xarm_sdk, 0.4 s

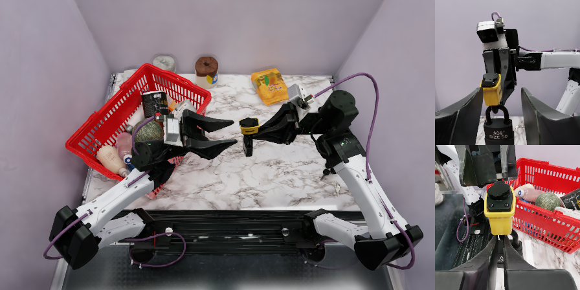R 192 -61 406, -4 100 1, 100 4 -6, 7. L 164 18 452, 6 -83 56, -99 -12 -7, 48. Camera -151 56 973, 47 -2 -88, 0 -100 2
right.set_servo_cartesian([191.6, -61.2, 406.3, -78.8, -86.7, -8.9])
right.set_gripper_position(60)
left.set_servo_cartesian([164.5, 17.9, 452.3, -6.9, -56.0, 102.5])
left.set_gripper_position(389)

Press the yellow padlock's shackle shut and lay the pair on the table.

right.set_servo_cartesian([218.9, -74.4, 351.2, -133.1, -69.1, 32.7])
right.set_gripper_position(0)
left.set_servo_cartesian([165.4, 16.8, 450.1, -5.6, -56.5, 101.3])
left.set_gripper_position(390)
